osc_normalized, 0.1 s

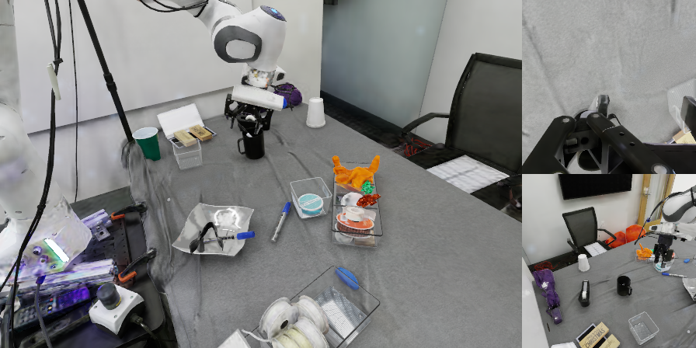R 558 83 215, -20 28 -94, -85 43 31, 67. Camera 252 -727 635, 33 75 -57, 89 -44 -7

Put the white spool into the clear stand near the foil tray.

[-0.028, -0.163, -0.002, -0.026, -0.021, -0.073, -0.19]
